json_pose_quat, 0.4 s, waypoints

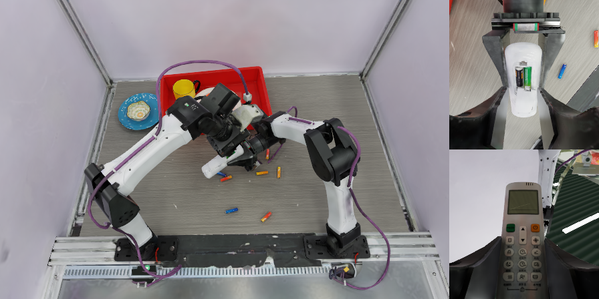R 242 37 176, -50 86 -10, -86 -50 0, 47. L 245 32 236, 26 -42 -87, -86 -51 -1, 36. Camera -176 18 947, 50 3 -86, -1 -100 -4
{"right": {"position": [0.242, 0.037, 0.176], "rotation": [0.335, -0.643, 0.368, 0.582], "gripper": 0.047}, "left": {"position": [0.245, 0.032, 0.236], "rotation": [0.120, 0.839, -0.482, 0.222], "gripper": 0.036}}

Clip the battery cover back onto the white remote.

{"right": {"gripper": 0.036}, "left": {"position": [0.230, 0.048, 0.214], "rotation": [0.082, 0.822, -0.550, 0.125], "gripper": 0.035}}
